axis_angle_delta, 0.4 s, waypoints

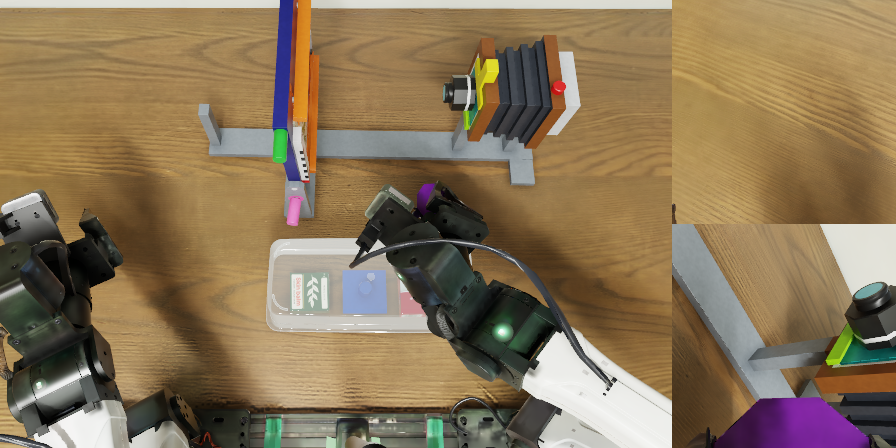R 284 -96 222, 87 -1 -49, 43 -47 77, 43. L 244 370 226, 79 37 -50, 42 -91 -1, 70. Camera 22 31 890, 33 -1 -94, 0 -100 1

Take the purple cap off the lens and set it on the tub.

right position: -3.0 -0.5 -2.5; rotation: 0.79 0.45 0.40 22.5; gripper: 3.3
left position: 0.0 0.0 -0.1; rotation: -0.43 -0.90 0.03 0.3; gripper: 7.0
